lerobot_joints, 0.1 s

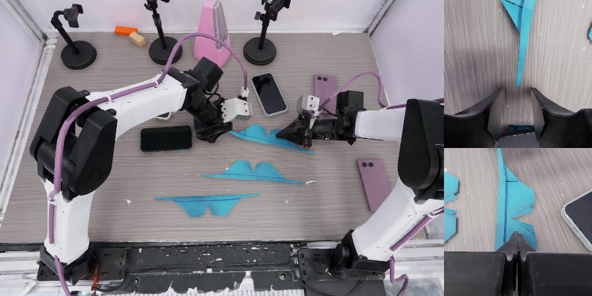R joints -6 113 50 -8 -69 -68, 343 -192 22, 20 92 -34, 98 -22 -3, 0. L joints -36 127 93 -40 24 46, 347 3 19, -3 -47 -88, -99 -8 7, 36. Camera 15 -13 709, 38 -1 -92, 0 -100 1
{"right_j1.pos": -6.4, "right_j2.pos": 113.2, "right_j3.pos": 50.4, "right_j4.pos": -8.2, "right_j5.pos": -69.4, "right_j6.pos": -68.1, "right_grip.pos": 0, "left_j1.pos": -36.1, "left_j2.pos": 126.8, "left_j3.pos": 92.7, "left_j4.pos": -39.7, "left_j5.pos": 23.7, "left_j6.pos": 45.5, "left_grip.pos": 42}

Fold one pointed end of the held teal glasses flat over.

{"right_j1.pos": -6.2, "right_j2.pos": 113.1, "right_j3.pos": 50.2, "right_j4.pos": -8.3, "right_j5.pos": -67.9, "right_j6.pos": -67.7, "right_grip.pos": 0, "left_j1.pos": -33.5, "left_j2.pos": 122.8, "left_j3.pos": 88.6, "left_j4.pos": -32.4, "left_j5.pos": 27.5, "left_j6.pos": 37.6, "left_grip.pos": 42}
